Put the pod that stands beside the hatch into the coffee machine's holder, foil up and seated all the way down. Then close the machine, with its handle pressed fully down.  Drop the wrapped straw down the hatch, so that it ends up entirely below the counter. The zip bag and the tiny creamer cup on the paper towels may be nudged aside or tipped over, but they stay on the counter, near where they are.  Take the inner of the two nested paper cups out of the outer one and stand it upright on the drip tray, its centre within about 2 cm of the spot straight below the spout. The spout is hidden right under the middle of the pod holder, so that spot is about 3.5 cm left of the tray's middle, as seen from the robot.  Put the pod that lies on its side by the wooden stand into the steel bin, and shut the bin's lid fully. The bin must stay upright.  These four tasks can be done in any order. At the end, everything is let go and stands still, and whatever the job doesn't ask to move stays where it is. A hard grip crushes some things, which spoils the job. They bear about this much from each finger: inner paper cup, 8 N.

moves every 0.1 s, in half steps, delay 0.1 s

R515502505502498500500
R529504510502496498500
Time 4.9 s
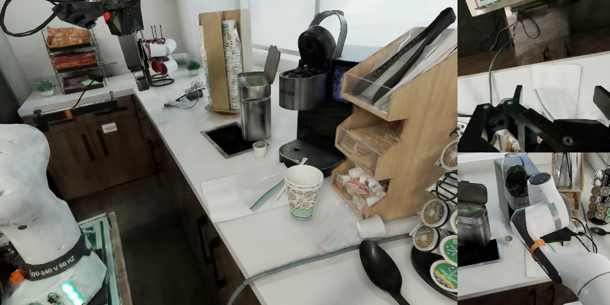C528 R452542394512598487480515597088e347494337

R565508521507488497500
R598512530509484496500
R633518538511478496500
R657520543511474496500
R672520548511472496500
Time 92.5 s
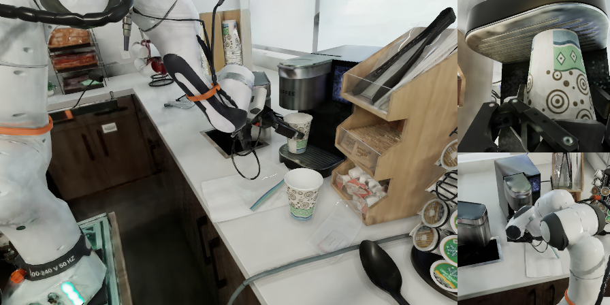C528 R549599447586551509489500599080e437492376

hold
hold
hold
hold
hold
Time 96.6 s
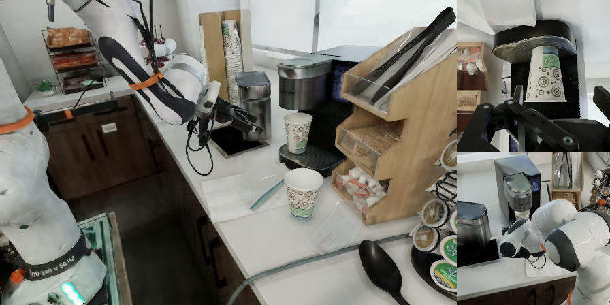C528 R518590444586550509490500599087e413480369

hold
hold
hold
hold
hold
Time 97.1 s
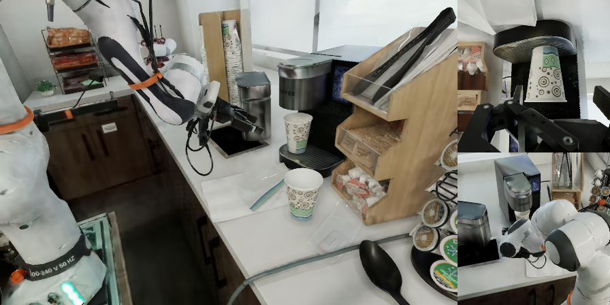C528 R518590444586550509490500599087e413480369

hold
hold
hold
hold
hold
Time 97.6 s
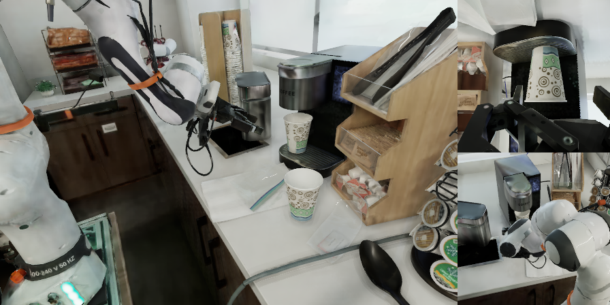C528 R518590444586550509490500599087e413480369

hold
hold
hold
hold
hold
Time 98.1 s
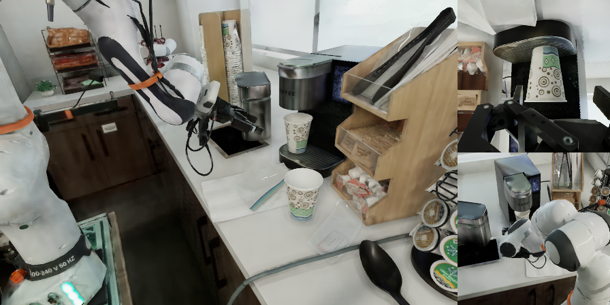C528 R518590444586550509490500599087e413480369

done
